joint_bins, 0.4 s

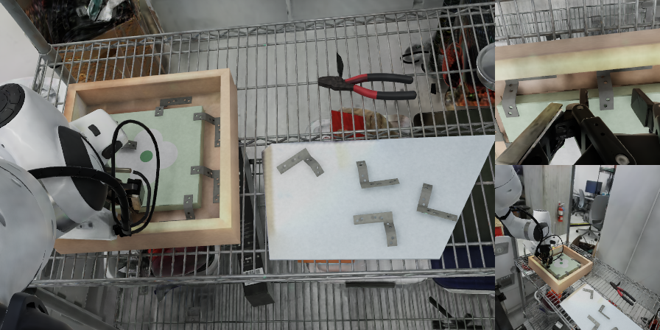R joints -2 43 17 -105 -27 147 34, 625 164 64, 4 -3 -100, 2 100 -3, 49. Camera 295 -207 866, 44 17 -88, 6 -98 -16

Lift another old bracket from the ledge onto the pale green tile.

128 133 127 129 127 133 126 143
